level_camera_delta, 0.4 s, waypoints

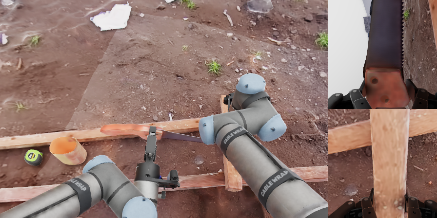R 272 810 327, 4 99 -16, 99 -6 -9, 48. L -33 676 293, 8 5 100, -9 100 -4, 73. Camera 927, 1 87 50, 100 -1 0

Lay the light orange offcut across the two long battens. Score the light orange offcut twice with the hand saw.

R498501496500499500460 L500500500501499500460
